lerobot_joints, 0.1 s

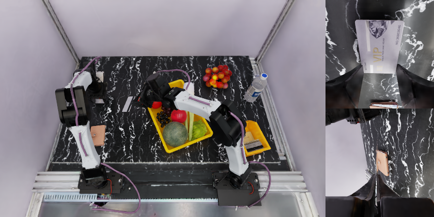R joints 47 118 90 -8 -15 70, 332 163 158, 35 76 -56, -8 -57 -82, 0. L joints 9 125 95 -47 1 8, 427 379 23, 21 2 -98, 1 -100 -2, 53. Camera -172 14 963, 50 1 -86, 0 -100 -1
{"right_j1.pos": 47.0, "right_j2.pos": 118.1, "right_j3.pos": 90.5, "right_j4.pos": -8.0, "right_j5.pos": -15.3, "right_j6.pos": 69.8, "right_grip.pos": 0, "left_j1.pos": 8.8, "left_j2.pos": 125.3, "left_j3.pos": 95.0, "left_j4.pos": -47.4, "left_j5.pos": 0.9, "left_j6.pos": 8.4, "left_grip.pos": 60}

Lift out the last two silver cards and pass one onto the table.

{"right_j1.pos": 47.0, "right_j2.pos": 118.1, "right_j3.pos": 90.5, "right_j4.pos": -8.0, "right_j5.pos": -15.3, "right_j6.pos": 69.8, "right_grip.pos": 0, "left_j1.pos": 8.7, "left_j2.pos": 125.6, "left_j3.pos": 94.6, "left_j4.pos": -46.5, "left_j5.pos": 1.1, "left_j6.pos": 8.5, "left_grip.pos": 53}
